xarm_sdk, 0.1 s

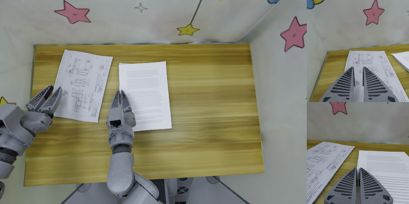R 521 136 33, 84 10 -53, 12 -99 -1, 8. L 531 371 90, 83 -15 -54, -17 -98 0, 25. Base. Camera 394 31 637, 14 -5 -99, -4 -100 5
right.set_servo_cartesian([520.5, 136.1, 33.4, -179.4, -57.7, 6.2])
right.set_gripper_position(54)
left.set_servo_cartesian([530.7, 370.9, 89.5, 179.9, -57.2, -10.0])
left.set_gripper_position(179)
base.move(0.0, 0.0, 0.0)

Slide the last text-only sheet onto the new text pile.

right.set_servo_cartesian([520.4, 135.7, 33.1, -179.6, -57.7, 6.4])
right.set_gripper_position(183)
left.set_gripper_position(184)
